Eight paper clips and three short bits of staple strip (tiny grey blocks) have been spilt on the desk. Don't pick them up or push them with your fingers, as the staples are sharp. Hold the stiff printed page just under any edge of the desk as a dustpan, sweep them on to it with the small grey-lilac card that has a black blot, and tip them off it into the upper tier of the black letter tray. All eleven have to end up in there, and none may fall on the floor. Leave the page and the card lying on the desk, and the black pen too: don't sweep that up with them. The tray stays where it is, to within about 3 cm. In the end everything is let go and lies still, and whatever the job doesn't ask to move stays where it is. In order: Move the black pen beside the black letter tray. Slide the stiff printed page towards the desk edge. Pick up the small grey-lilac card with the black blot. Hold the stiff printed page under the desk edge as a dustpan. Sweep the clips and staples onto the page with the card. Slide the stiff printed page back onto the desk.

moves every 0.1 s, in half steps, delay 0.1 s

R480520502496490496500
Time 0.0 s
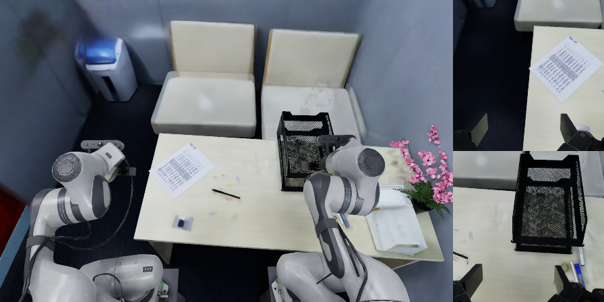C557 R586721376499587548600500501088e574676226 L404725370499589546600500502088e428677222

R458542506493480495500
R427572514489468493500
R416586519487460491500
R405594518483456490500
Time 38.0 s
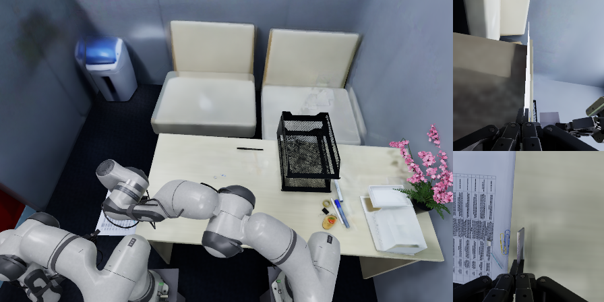C557 R408800365511599500599489502003e505698317 L351832348562488578480402502002e342728305

R629502500501502492498 L506498499
R629502498501504490498 L506498499
R629500498501504490498 L506498499
R629500498501502490498 L506498499
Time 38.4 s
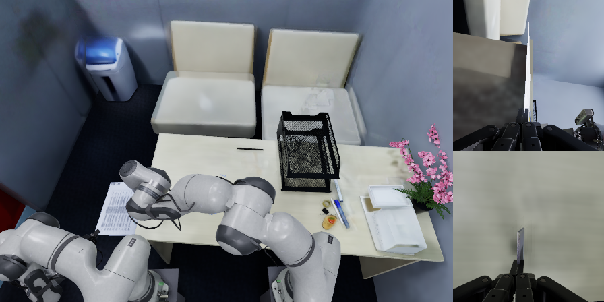C557 R434800365520598499598480500003e516680314 L351832348562488578480402502002e342728305

R629500498501502490498 L506498499
R629500500501502490498 L506498499
R627502501501502492498 L506498499
R629502498499504492498 L506498499
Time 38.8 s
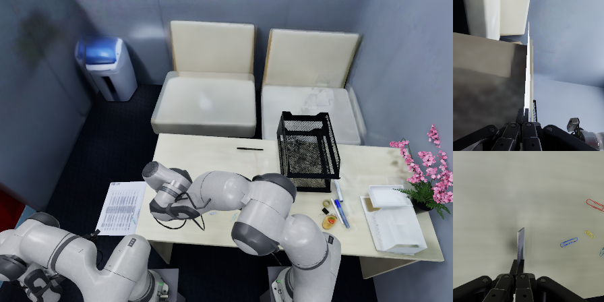C557 R461800365528596499596472498003e527669311 L351832348562488578480402502002e342728305

R631500498499504490498 L506498499
R629498500501502490498 L506498499
R627500499501502490498 L506498499
R624502497501502492498 L506498499
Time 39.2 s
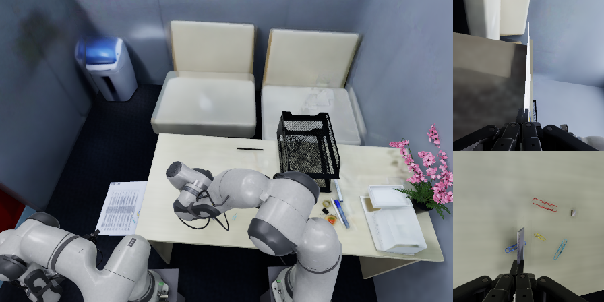C557 R488800365536593498593464496003e537661309 L351832348562488578480402502002e342728305

R623500499501502492498 L506498499
R597506500501502494498 L506498499
R572512498501502494498 L506498499
R532530499 L506498499
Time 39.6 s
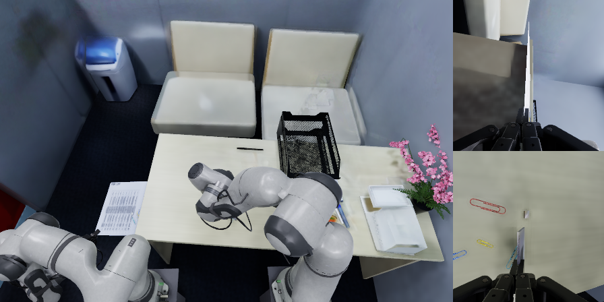C557 R511800365541591497591458495003e546657307 L351832348562488578480402502002e342728305

R512542499 L506498499
R500536500 L506498499
R500518500 L506498499
R498504500 L506498499
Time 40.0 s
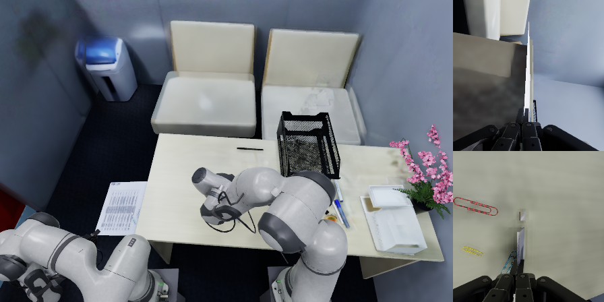C557 R514807365543590498590457495003e543658309 L351832348562488578480402502002e342728305

R502506498 L506498499
R502508498 L506498499
R502506498 L506498499
R502506498 L506498499
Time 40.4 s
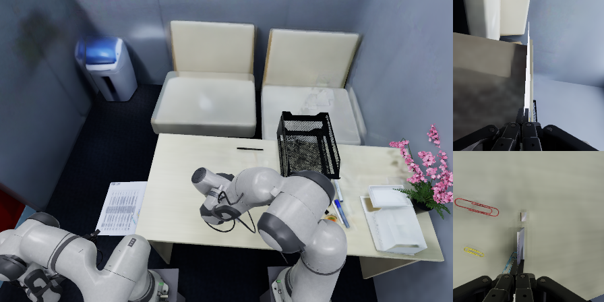C557 R513807365543590498590457495003e543659310 L351832348562488578480402502002e342728305

R502506498 L506498499
R502506498 L506498499
R502506498 L506498499
R502506498 L506498499
R502506498 L506498499
R502506498 L506498499
R502506498 L506498499
R502506498 L506498499
R502506498 L506498499
R502506498 L506498499
R494504499 L506498499
R484502500 L506498499
R468502501 L506498499
R456502501 L506498499
R452502501500498500498 L506498499
R452502501 L506498499
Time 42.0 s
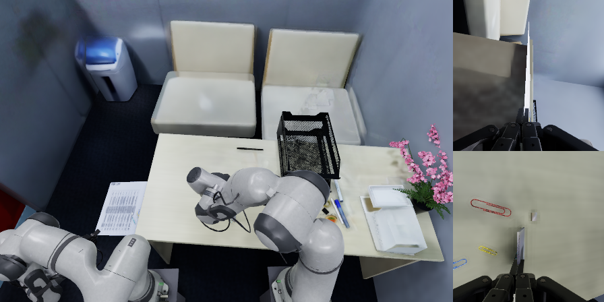C557 R508807365543590498590457495003e540660310 L351832348562488578479402502002e342728305

R450502501498498502498 L506498499
R450502499498498502498 L506498499
R448502500 L506498499
R448502500500496500498 L506498499
